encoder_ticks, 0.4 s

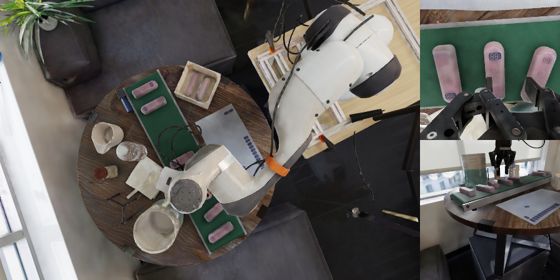R joints 9 9 5 -102 -2 113 17, 600 143 103, 3 0 -100, 3 100 0, 45. Camera 510 96 963, -3 -7 -100, -89 45 0
2148,2149,2107,889,2031,3331,2245,45

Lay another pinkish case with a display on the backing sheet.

2201,2215,2111,984,2023,3280,2441,44
